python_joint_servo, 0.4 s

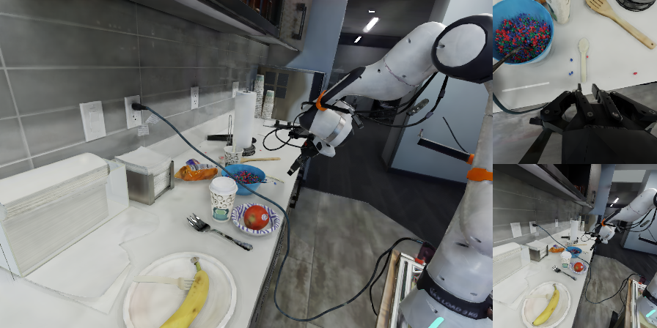R joints -8 10 -16 -133 49 159 105, 545 -245 65, 43 5 -90, 12 -99 0, 32. Camera 194 641 484, 51 -76 -40, -80 -59 11
arm.servo_j([-0.143, 0.175, -0.282, -2.313, 0.858, 2.777, 1.839])
arm.gripper.move(0.032)

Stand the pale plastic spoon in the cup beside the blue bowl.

arm.servo_j([-0.145, 0.257, -0.263, -2.238, 0.898, 2.778, 1.828])
